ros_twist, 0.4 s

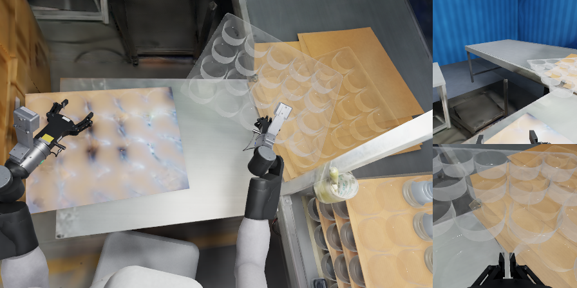R 664 -270 181, 84 -19 -52, -22 -98 0, 6. L 467 324 287, 93 -26 -25, -27 -96 -1, 70. Camera 148 48 1087, 37 -15 -92, 18 -96 23

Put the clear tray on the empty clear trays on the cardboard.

right_twist: {linear: {x: 0.043, y: -0.111, z: -0.004}, angular: {x: -0.01, y: 0.00, z: -0.31}}
right_gripper: {position: 0.000}
left_twist: {linear: {x: 0.000, y: 0.000, z: 0.000}, angular: {x: 0.00, y: 0.00, z: 0.00}}
left_gripper: {position: 0.070}
